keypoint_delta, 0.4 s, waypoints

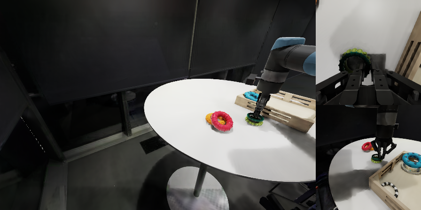R 453 323 487, 0 100 1, 65 -1 76, 12. Camera 364, -1 50 87, 100 2 0

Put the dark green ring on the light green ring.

R500505501508501508492501489
